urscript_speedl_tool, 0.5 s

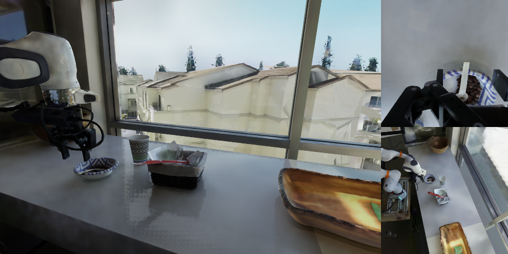R -353 229 548, -1 99 13, -99 -3 13, 66. Camera 343, 0 23 97, 100 -1 0

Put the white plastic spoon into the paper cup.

speedl(in_tool([-0.001, -0.001, 0.000, -0.01, 0.00, 0.00]), a=5)
rq_move(65)
